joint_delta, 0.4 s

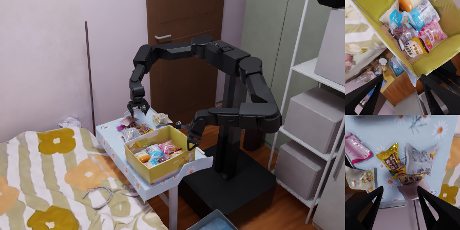R joints -76 39 94 -77 -68 39 67, 479 -205 136, 2 3 -100, 99 -15 2, 77. L joints 74 -58 -91 110 79 14 -62, 423 238 188, 24 -18 -96, -62 -78 -1, 84. Camera 1211 1250 1241, -46 -68 -56, -83 56 0

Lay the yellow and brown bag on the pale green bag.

R492451514518627691413499 L507327479580455220519502
